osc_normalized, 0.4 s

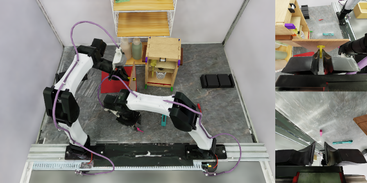R 119 43 65, -5 -5 -100, 89 -46 -3, 34. L 303 81 232, -13 -90 -41, -99 14 1, 8. Camera -189 12 955, 50 2 -87, 0 -100 -3

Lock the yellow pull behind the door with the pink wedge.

[0.000, 0.001, -0.001, 0.004, 0.000, 0.003, 0.17, 0.006, -0.005, 0.005, -0.012, -0.005, -0.004, 1.00]
